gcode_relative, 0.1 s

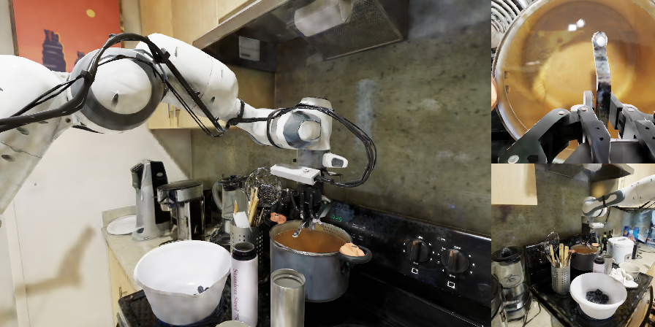R 724 -41 246, 0 1 -100, 4 100 1, 13. Camera 141 -452 509, 64 76 -13, 76 -65 -1

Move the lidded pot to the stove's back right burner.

G91 G1 X0.0 Y0.0 Z0.0 A0.0 B0.0 C0.0 S0.2
